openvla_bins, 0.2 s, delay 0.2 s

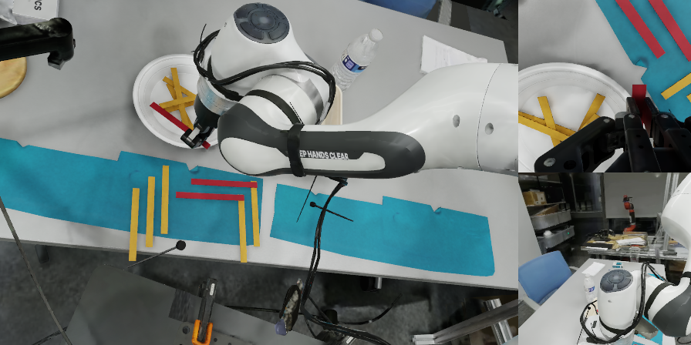R -112 -66 867, -33 35 87, -55 68 -48, 11. Camera 865, 31 -36 -88

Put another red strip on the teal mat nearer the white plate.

114 134 127 137 118 103 0
